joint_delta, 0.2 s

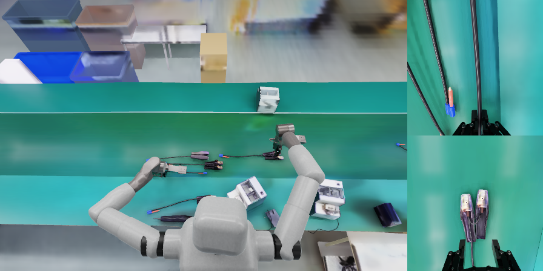R joints 102 28 -143 -45 -141 -3 -63, 572 -369 100, 9 -6 -99, -100 -1 -9, 41. L joints -59 62 78 -99 12 32 -60, 460 310 30, 28 2 -96, -96 8 -28, 6. Camera -103 25 1312, 54 4 -84, 2 -100 -3

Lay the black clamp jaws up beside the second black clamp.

R535550529430550443523493 L484518483475480472490494
